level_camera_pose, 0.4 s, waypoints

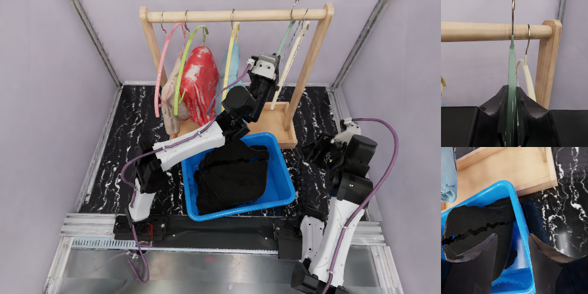R 282 687 384, -15 49 86, 90 42 -9, 40. L 150 466 561, 39 -46 80, 89 -3 -45, 11. Camera 972, -1 87 50, 100 1 0
R571672346485549586590542491040 L538617390539454580589497455011

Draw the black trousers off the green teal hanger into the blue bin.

R571672346486549586590542491040 L540623395540455580589501455000
